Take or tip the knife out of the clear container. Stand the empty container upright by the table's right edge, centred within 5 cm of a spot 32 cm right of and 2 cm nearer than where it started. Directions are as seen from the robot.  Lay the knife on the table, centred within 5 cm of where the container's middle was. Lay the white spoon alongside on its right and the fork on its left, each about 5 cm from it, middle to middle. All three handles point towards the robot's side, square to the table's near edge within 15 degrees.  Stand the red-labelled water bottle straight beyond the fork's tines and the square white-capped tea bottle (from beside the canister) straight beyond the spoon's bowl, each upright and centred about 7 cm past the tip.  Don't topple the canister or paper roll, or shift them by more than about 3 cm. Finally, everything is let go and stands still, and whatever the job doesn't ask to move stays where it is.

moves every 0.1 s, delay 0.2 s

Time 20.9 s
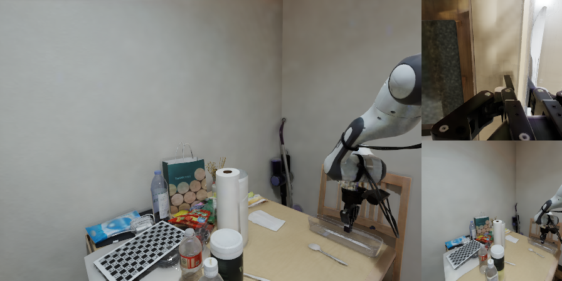C508 R636623443493600498419493442017e623484355

R491466462499511497500
R491472462500510497500
R493476467501508497500
R495477471501507498500
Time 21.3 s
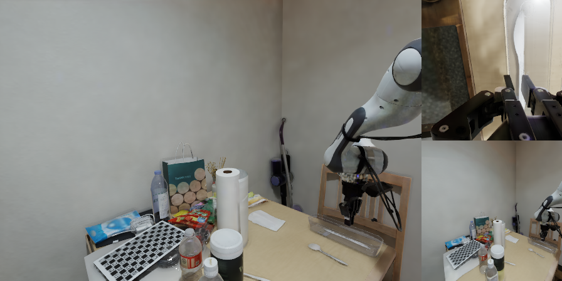C508 R635616440495600498413495450017e620477351

R497477474501506498500
R498478477501505498500
R498478478501505498500
R497478478501504498500
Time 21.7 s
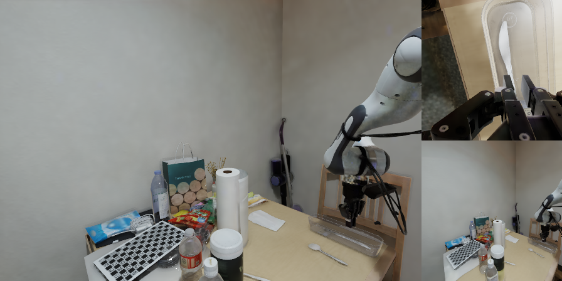C508 R633615435498600499410498457017e617473348

R497479478501504498500
R498479481501523499500
R499480483500543499500
R499481486500557500500
